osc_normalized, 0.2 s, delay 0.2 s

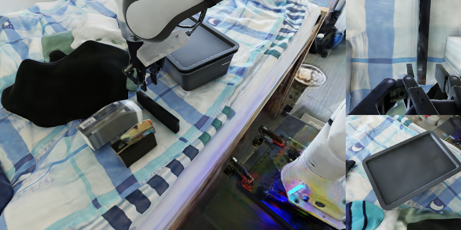R 497 205 114, -2 0 -100, 5 100 0, 37. Camera 76 495 563, 48 -43 -76, -70 -71 -3

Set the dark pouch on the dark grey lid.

[-0.021, 0.009, -0.103, -0.002, -0.001, 0.005, 0.18]
